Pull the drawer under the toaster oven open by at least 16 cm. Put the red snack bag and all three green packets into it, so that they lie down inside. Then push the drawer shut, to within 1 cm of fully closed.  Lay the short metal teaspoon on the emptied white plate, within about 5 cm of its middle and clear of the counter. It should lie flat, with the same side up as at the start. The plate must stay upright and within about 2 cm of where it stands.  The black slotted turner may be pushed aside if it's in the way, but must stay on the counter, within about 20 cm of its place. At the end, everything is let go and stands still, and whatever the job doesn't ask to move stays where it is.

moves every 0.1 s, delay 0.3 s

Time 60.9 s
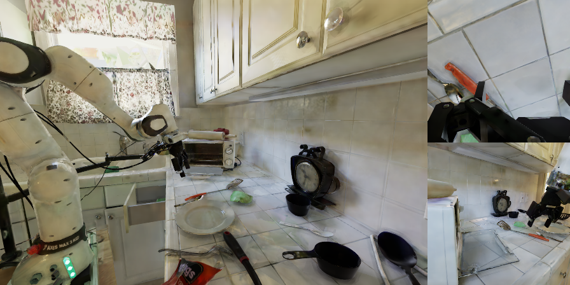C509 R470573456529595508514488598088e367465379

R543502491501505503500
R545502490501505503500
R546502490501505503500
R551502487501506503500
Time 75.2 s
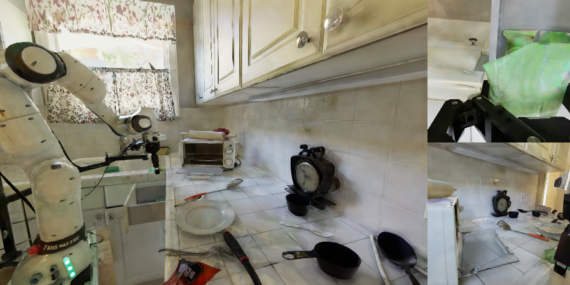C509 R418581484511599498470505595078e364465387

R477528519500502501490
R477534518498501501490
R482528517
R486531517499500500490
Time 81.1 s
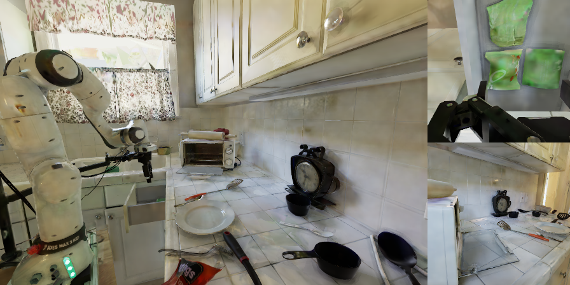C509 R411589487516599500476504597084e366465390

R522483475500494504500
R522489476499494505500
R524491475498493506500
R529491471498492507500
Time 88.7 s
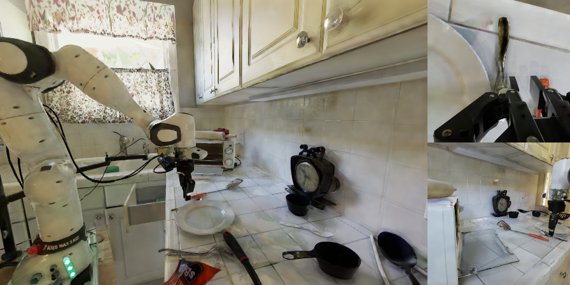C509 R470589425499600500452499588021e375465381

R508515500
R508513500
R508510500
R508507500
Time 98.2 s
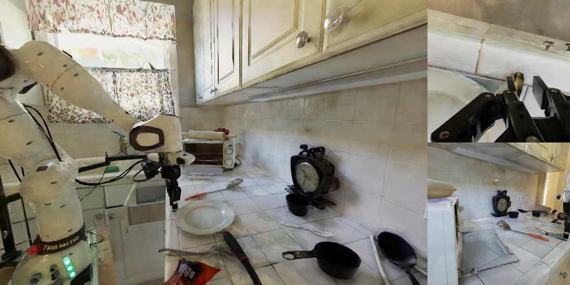C509 R459588411499600500453500588027e361466372

hold
R500504501
R500507501
R500508501
R499510501
R498511500
R498510500
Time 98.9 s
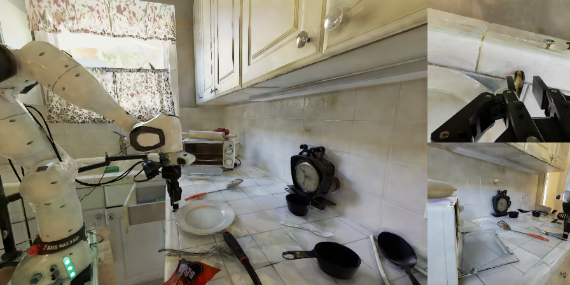C509 R460589411500600500453500588027e362466373

R497510500
R496509500
R496507500
R496505500
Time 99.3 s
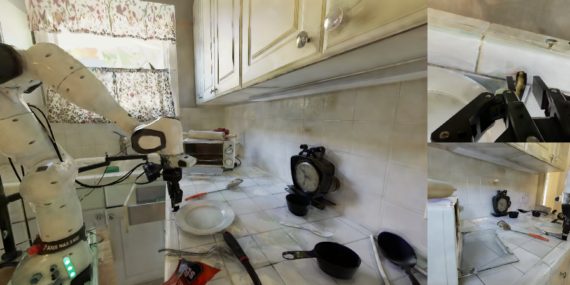C509 R460592411500600499453500588027e364466374

R496503500
R496503500
R496502500
R496502500
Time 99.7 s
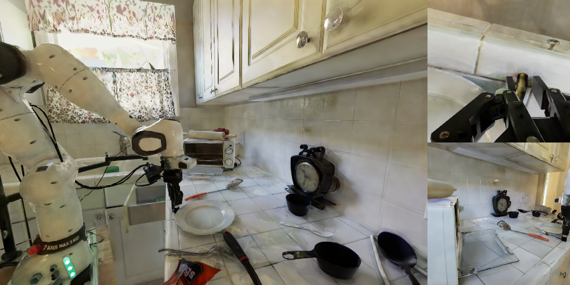C509 R460593411500600499453500588027e365466375

R496502500
R496502500
R496502500501500500473
R496502500501500500473
R496502500501500500476
R494500500500500500486
R495500500500500500486
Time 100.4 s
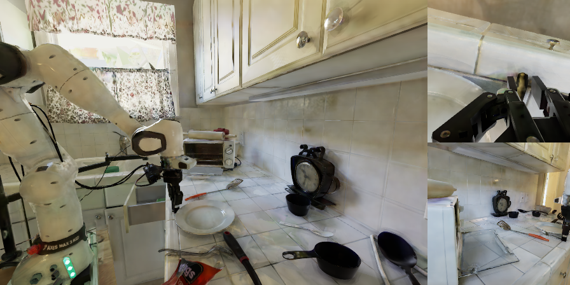C509 R461593411500600500453500588015e365466375

R495499500500500500486
R495500500
R495499500
R495499500
R495499500
R495500500
R496500499
R497499499
hold
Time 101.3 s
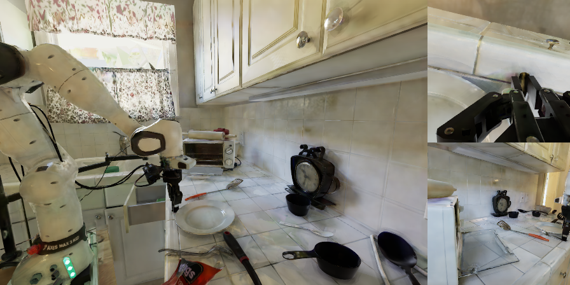C509 R460593411500600500453500588015e364466374

hold
hold
hold
hold
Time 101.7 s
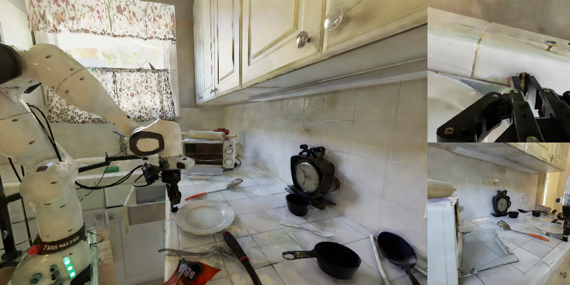C509 R459593411500600500452500588015e363466374

R499497502
R497495505
R496494508
R496493510
R497493510
R498492511
R498490511
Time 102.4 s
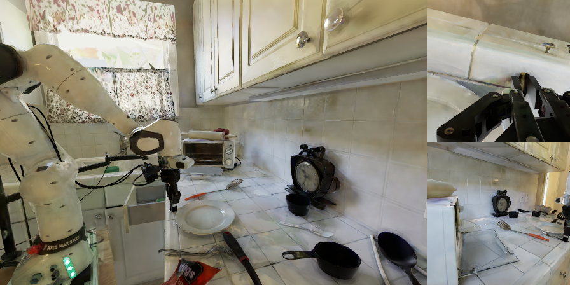C509 R458593413500600499452501588015e363466374

R498488510
R499487509
R500488508
R501490507
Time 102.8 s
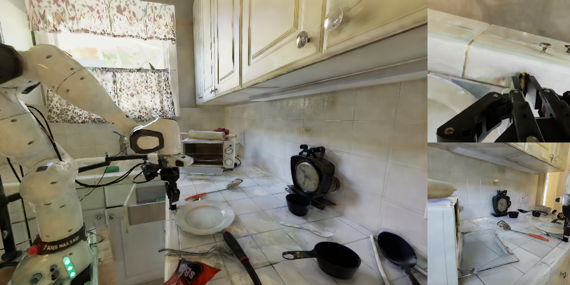C509 R457591414500600498452502588015e362466374

R501492507
R502494507
R502495507
R502495506
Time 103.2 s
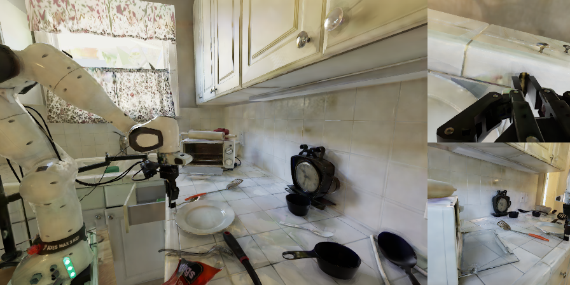C509 R456590414500600498452502588015e360466373

R502496505
R501497503
R501499502
hold
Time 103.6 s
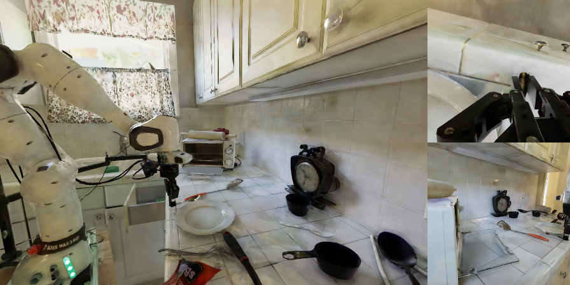C509 R457589416501600499452502588015e360466373

hold
hold
hold
hold
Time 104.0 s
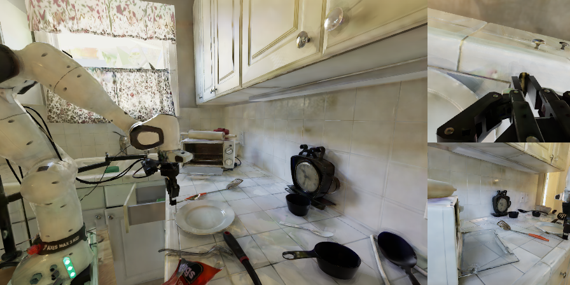C509 R457588416500600499453501588015e360466373

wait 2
R500495499
R500489499
R502480497
R504471496
R511474488501493500490
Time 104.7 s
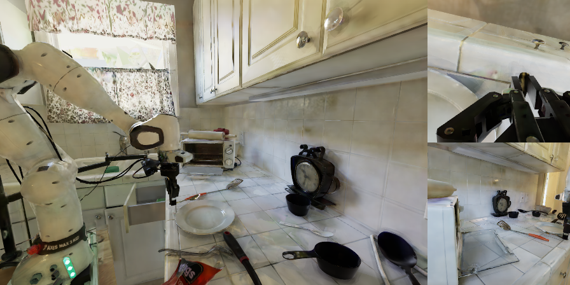C509 R457588416500600499453500588014e360467372

R517480481501487500490
R524489471501482500490
R529496465500479500490
R533500462499478499490
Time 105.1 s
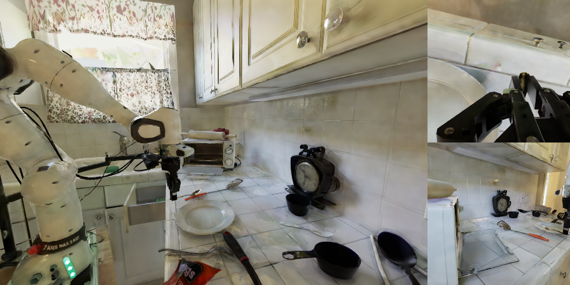C509 R460581413500600501448499585014e359467370

R536503460497477499490
R539504458496476499490
R541505458496476499490
R541505458495476499490
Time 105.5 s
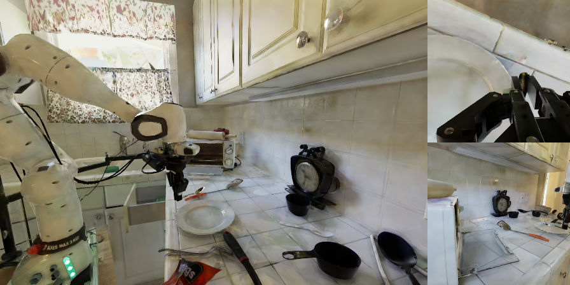C509 R467579404499600504432497573014e362467370

R540505461495477499490
R531505471495482499490
R527508476496484499490
R524510480496485499490
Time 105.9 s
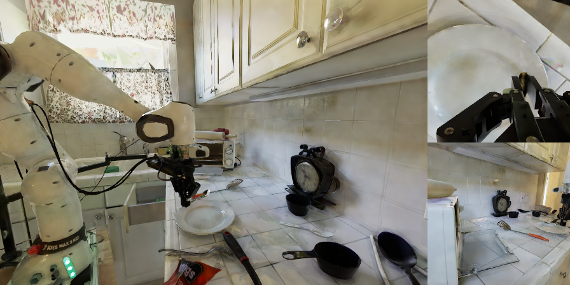C509 R475579394499600504420497560014e368466371

R519515485497489499490
R516518489498493498490
R513520494498496498490
R511518497499497498490
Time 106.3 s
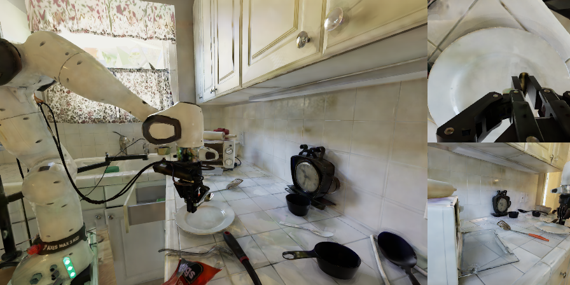C509 R481582387498600501412498548014e374466373

R510516498499498498490
R509515499500498498490
R508514499500498498490
R507512499500498497490
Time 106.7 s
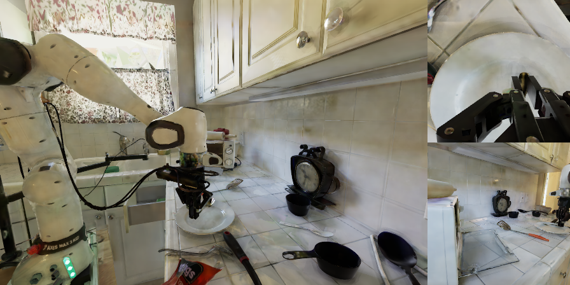C509 R482586386498600500412498547014e377466375

R507511499500498497490
R506512499500498497490
R505510500
R504509500
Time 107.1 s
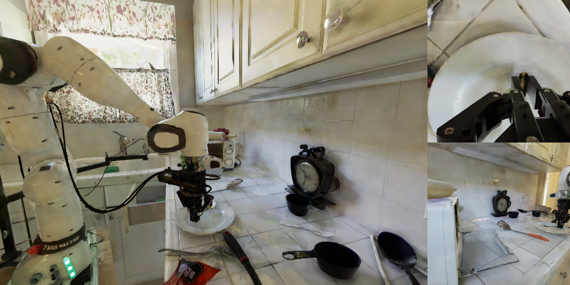C509 R482587386498600500412498547014e379466376

R504507500
R504506500
R504506500500499498517
R504506500500499498517
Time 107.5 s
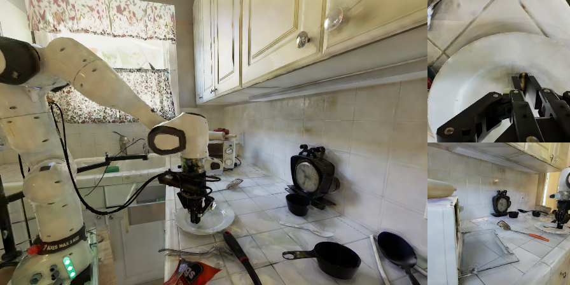C509 R483589386498600500411498546014e380466377

R503506499500499498517
R502504499500499499508
R501502499
hold
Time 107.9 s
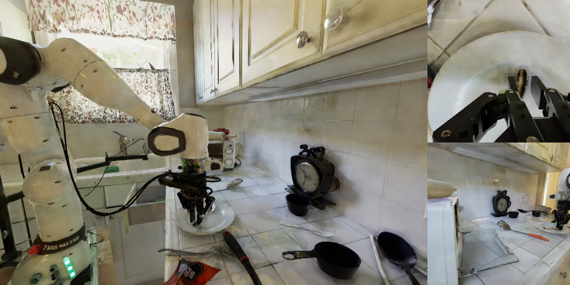C509 R483590386499600500411500546032e380466377

hold
hold
hold
hold
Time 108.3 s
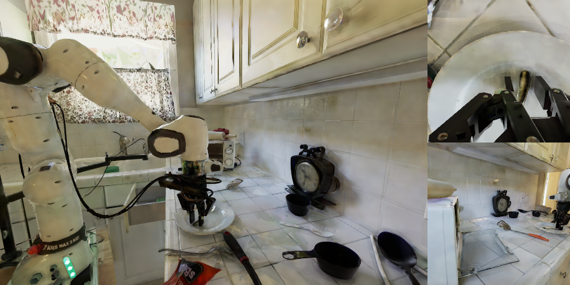C509 R484590386500600500411500545031e380466377

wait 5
R499493499
R498486499501499499500
R494469492502498499540
R489454486502497499540
R485447466503496499540
R483445449503496498540
R483455442502496498535
R484465443501496499525
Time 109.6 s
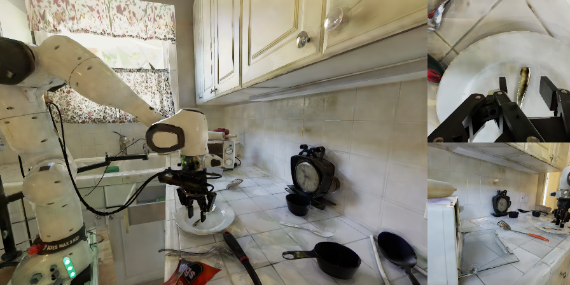C509 R484582384501600503410500544053e375466374

R487474448500496499516
R490483464499497500506
R494485464499497502500
R496484462498496503500
